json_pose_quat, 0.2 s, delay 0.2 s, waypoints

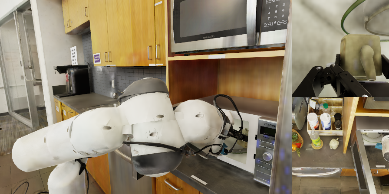R 703 -359 124, 77 -46 -45, 51 86 -1, 65. Camera -231 -559 504, 74 65 -19, 65 -76 -4
{"arm": {"position": [0.703, -0.359, 0.124], "rotation": [0.504, 0.221, 0.823, -0.144], "gripper": 0.065}}

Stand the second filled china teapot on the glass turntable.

{"arm": {"position": [0.708, -0.348, 0.121], "rotation": [0.504, 0.217, 0.825, -0.133], "gripper": 0.025}}
